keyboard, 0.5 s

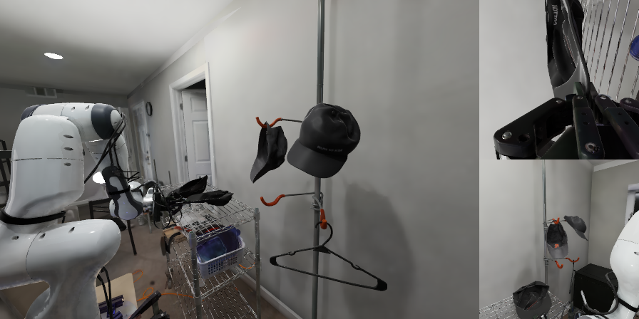R -308 370 904, 86 15 49, -7 98 -18, 8. Camera 444, -1 15 99, 100 4 0

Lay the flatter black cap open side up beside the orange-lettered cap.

> d13 f20 s5 q2 j3 x7
